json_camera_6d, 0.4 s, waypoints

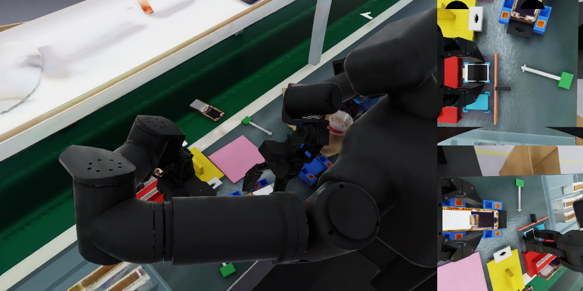R 96 152 946, -49 73 48, -46 -68 56, 70. L -106 187 945, -2 63 78, -72 53 -45, 53. Camera 862, 0 -64 -77
{"right": {"position": [0.096, 0.152, 0.946], "rotation": [-0.741, -0.054, -0.670, -0.461, -0.685, 0.565], "gripper": 0.070}, "left": {"position": [-0.106, 0.187, 0.945], "rotation": [0.696, 0.567, -0.441, -0.718, 0.535, -0.446], "gripper": 0.053}}

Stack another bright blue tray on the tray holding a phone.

{"right": {"position": [0.104, 0.128, 0.925], "rotation": [-0.742, -0.059, -0.667, -0.456, -0.686, 0.568], "gripper": 0.070}, "left": {"position": [-0.107, 0.166, 0.920], "rotation": [0.696, 0.569, -0.439, -0.718, 0.534, -0.446], "gripper": 0.053}}
